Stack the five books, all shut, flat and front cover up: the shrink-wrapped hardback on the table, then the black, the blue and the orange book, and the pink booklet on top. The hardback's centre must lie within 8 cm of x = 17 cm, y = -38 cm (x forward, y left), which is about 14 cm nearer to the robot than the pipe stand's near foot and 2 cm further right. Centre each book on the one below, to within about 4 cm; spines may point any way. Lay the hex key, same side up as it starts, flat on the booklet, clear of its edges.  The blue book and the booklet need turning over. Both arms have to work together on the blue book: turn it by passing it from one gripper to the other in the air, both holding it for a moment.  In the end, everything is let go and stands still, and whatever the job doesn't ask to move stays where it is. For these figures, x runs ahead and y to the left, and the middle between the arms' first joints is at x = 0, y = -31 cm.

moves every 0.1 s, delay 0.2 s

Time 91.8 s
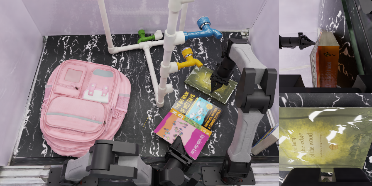C560 R576730380493599491581500442000 L536728329558522578485597484030

R494495505504501503500
R496494505504500503500
R496494503503500503500
R496494502502500503500
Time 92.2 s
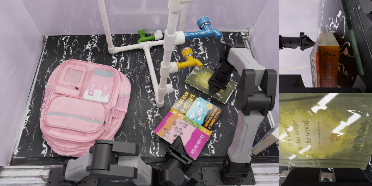C560 R574731378491599491581502441000 L536728329558522578485597484030

R497494501
R498497500
hold
hold
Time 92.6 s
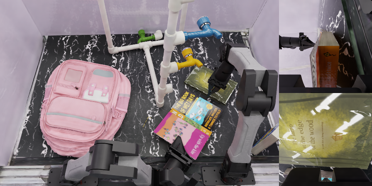C560 R573730379489599493581505441000 L536728329558522578485597484030

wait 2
R502507502501500499500
R502513503
R502517504502501499500
R502514504
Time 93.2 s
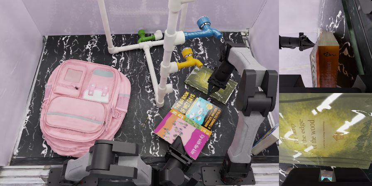C560 R573731379489599494581505441000 L536728329558522578485597484030

R502514502
R502514502499500499500
R502515499
R502515499
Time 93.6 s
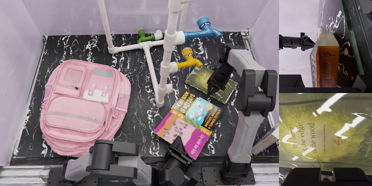C560 R573733380489599496581507441000 L536728329558522578485597484030

R502517497
R502518496497500500500
R502519495496501500500
R502517496496501500500
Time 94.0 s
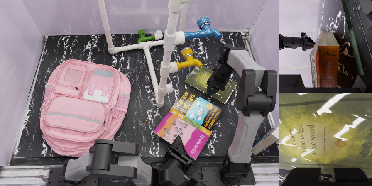C560 R573735380489599496581507441000 L536728329559522578485597484030

R501515497496500499500
R501514497496500500500
R501514497496500500500
R502514497496500500500
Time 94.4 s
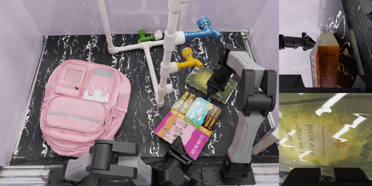C560 R573735379489599496581507441000 L536728329559522578485597484030

R501514497496500500500
R501512497497500500500
R501508498
R501505499
R501505499
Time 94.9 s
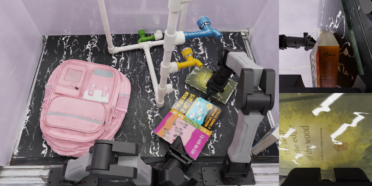C560 R573737379488599494581506441000 L536728329559522578485597484030

R501504500
R501504500
R501504500
R501504500
R502503501
R501503501
R501503501
R501503501
R501503501
R501503501
R501502501
R501502501
R501502501
R500499500
R499495499500501499500
R497496496
R495496493
R495496490499501499500
R495494492
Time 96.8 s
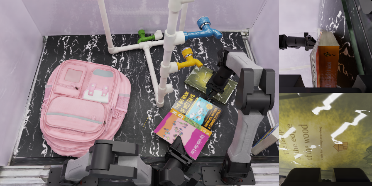C560 R572738378487599492580506441000 L536728329559522578485597484030

R494493490498500500500
R493493487496499500500
R492492484494499501500
R492492483494499501500
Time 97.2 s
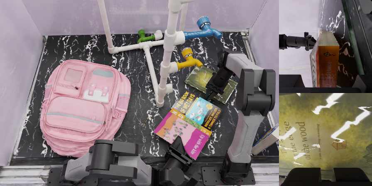C560 R572738378487599494580506440000 L536728329559522578485597484030

R492493483494499501500
R493493484494499501500
R493493484494499501500
R493493484494499500500
R493493484494499501500
R493493485494499501500
R493493484494499500500
R493493484494499500500
R493493485494499501500
R493493484494499501500
R493493484494499501500
R493493485494499500500
R493493485494499501500
R492494482493499503500 L501500500
R490495480491499504500 L501500501
R488493476489499505500
R487491474488499506500 L502500501
R486488474488499506500 L502500501
R486486474488499507500 L503500501
R486482474489500507500 L503500501
R487477477490500506500 L503500501
R487473477491500506500 L503500501
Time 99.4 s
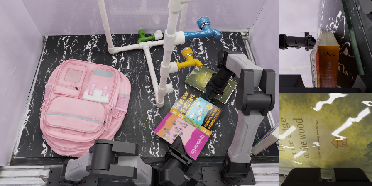C560 R572738377486599492580506440000 L536728329559522578485597484030

R487469478491500506500 L503500501
R487464478492500505500 L503500501
R487460478493500504500 L503500501
R486458478495500504500 L503501501
R486455478496500504500 L503501501
R486455478496499504500 L504501503
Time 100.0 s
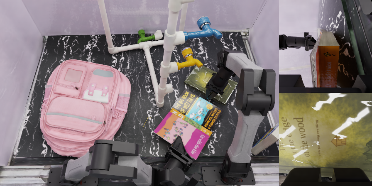C560 R572738376487599491580506441000 L537728329558522578484597484030

R487457479495499504500 L506501505
R489461484495499504500 L509502510
R492464487496499504500 L512502515500501499490
R494466491496499504500 L513503518
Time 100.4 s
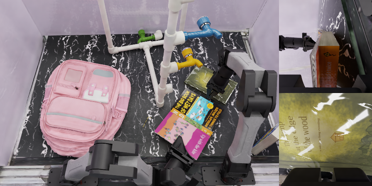C560 R573735377489599494580505441000 L538727329558523578483597485030

R496469491495499504500 L514504519
R497472491494499504500 L514505519
R498477491493500504500 L514506519
R499481491493500504500 L514506519
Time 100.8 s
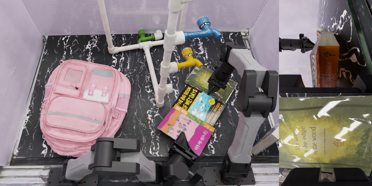C560 R575731382491600500581507442000 L541727334558522579482597486030

R500482491493500504500 L513506519498501498490
R498485490493499504500 L511506516498500498490
R496487488493499504500 L508507514498500497490
R496496489494499502500 L504507509498500497490
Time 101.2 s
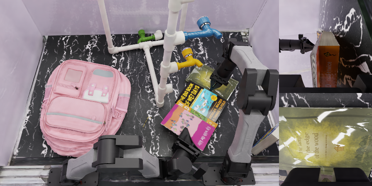C560 R578731387492600502581508441000 L545726338558522579482597486030

R498502491496500501500 L501507507498500497490
R503504498500500498500 L499507504498500497490
R507505505505500495500 L497507502498499496490
R513497511507500493500 L496507499498499496490
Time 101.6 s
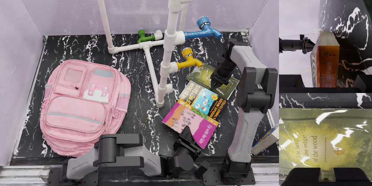C560 R579735388493600502581507442000 L546726339558523578481597486030

R518494517510501491500 L495507498498499496490
R522482521511501489500 L495507498498500497490
R525469525514501486500 L496507498498500497490
R530468539517502480515 L496507498498500497490
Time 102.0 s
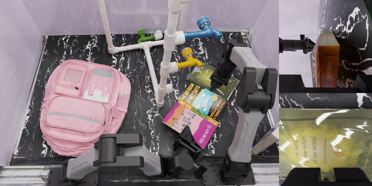C560 R579735388493600503581507442000 L546726339558523578481597486030

R532466551520503477515 L496507498498500497490
R523468543517503483515 L495507498498500497490
R519475540514503484512 L496506498498499496490
R513481535510503486515 L496505499499499497490
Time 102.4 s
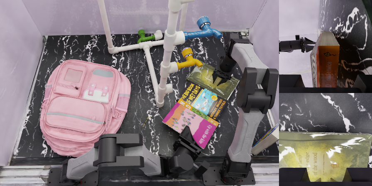C560 R588730400512598518581501441016 L545727339559523578482597485030

R508484528507502489507 L497504499
R507482527507502491510 L497502499
R507481523507502493514 L498501499
R508481523506501494507 L498501500
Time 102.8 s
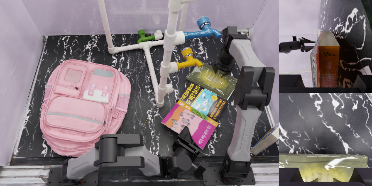C560 R591730409523594524580495441036 L545728339559522578485598484030

R504482515505501496500
R503484512504501498507 L498500501
R503485509503501499507
R503486510
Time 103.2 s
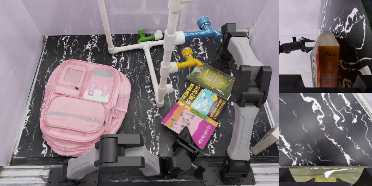C560 R593730414528592527579494439046 L545728339559522578485598484030

R504486509
R504486508
R504485508
R505485507
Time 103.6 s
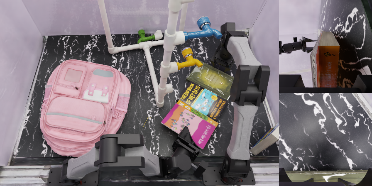C560 R593732417528592528579494439050 L545728339559522578485598484030

R504485502
R504484498
R503483496
R502483496
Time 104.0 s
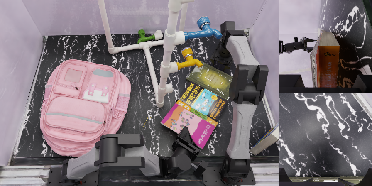C560 R594732420529591530579495439050 L544728339558522578485598484030

R502483496
R502483497
R502484497
R501487498
R500491497
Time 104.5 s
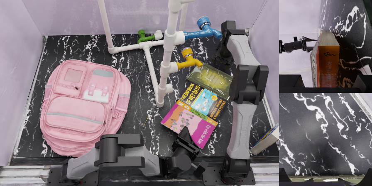C560 R595730420529591529579494439050 L544728339558522578485598484030

R500492499
R499492501
R500492502
R500492503
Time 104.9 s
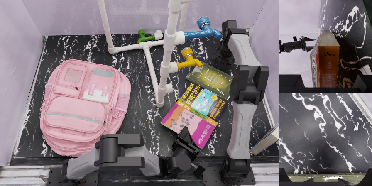C560 R595730418529592527579493439050 L544728339558522578485598484030

R500493503
R500493503
R500494503
R500496502
R500498502
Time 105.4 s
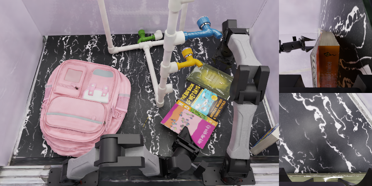C560 R595729419529592528579494439050 L544728339558522578485598484030

hold
R500502501
R500502501
R499502501
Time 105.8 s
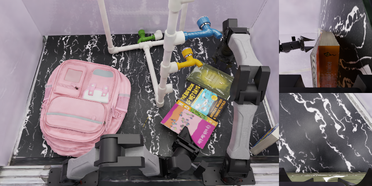C560 R595728419529591529579494439050 L544728339558522578485598484030

hold
hold
hold
R499502499
R499502499
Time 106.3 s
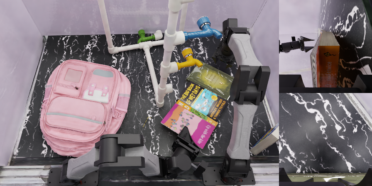C560 R595728419529591530579495439050 L544728339558522578485598484030

R492501503500489502510
R485500508501478503510
R473500512502465503517
R464499514503455503510
R457500511504451503509
